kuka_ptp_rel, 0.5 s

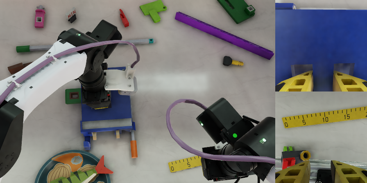R joints 36 65 53 -73 2 30, 150 -206 120, 7 1 -100, 10 -99 -1, 24. L joints -33 124 98 -61 8 53, 350 53 41, -3 -14 -99, -100 -7 4, 21. Camera 3 2 859, 40 -5 -91, -3 -100 4

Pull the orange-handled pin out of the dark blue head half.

R: GRIP(23.7)
L: PTP_REL {A1 -0.21, A2 -0.12, A3 -0.19, A4 0.15, A5 -0.24, A6 -0.10}
L: GRIP(0.0)
